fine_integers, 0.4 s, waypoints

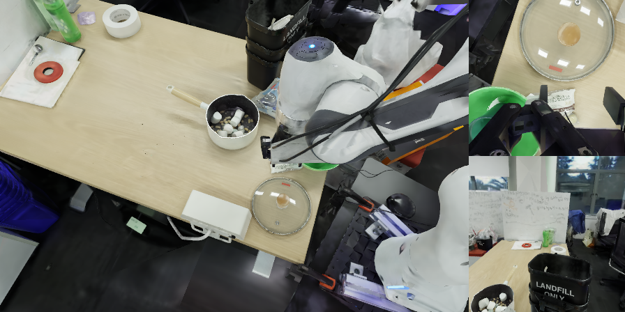R 377 -34 157, -10 8 -99, 83 56 -3, 62. Camera 307 313 846, 25 -37 -89, -83 -56 0
37657,-3404,15730,-14241,-26602,-421,6200

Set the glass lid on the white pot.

35193,614,11998,-11339,-27906,-767,6178
